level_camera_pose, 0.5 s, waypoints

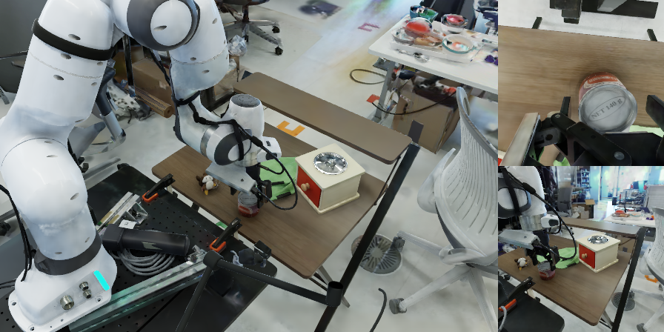R -5 893 836, 0 100 1, -83 0 56, 88. Camera 939, 0 67 74, 100 0 0
R499723459500600501417500556088

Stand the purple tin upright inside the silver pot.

R500724459500600501416499554025
